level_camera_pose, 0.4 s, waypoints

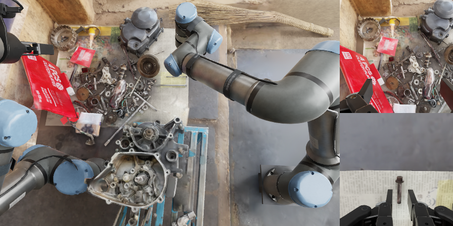R 36 951 529, 0 100 0, -4 0 -100, 22. L -408 562 343, 1 88 48, 100 1 -4, 87. Camera 989, -3 97 25, 100 3 0
R509738382500600500496500400022 L398640336501588548600501496087

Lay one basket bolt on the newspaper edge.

R543728386500600500480500402022
